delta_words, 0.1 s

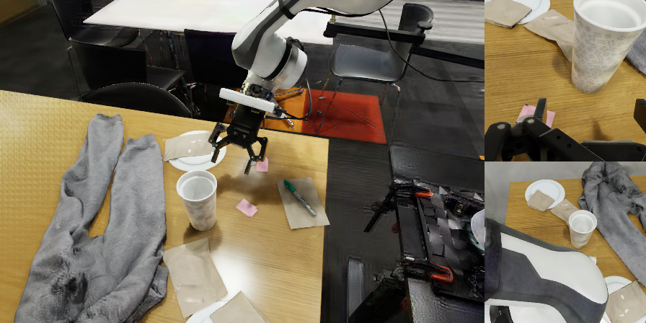R -37 543 489, -35 58 -74, -92 -5 40, 88. Camera 646, 0 73 69, 100 1 0

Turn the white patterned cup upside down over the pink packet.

R left 18 down 10 near 9 tipnear 7 cw 3 tipleft 1
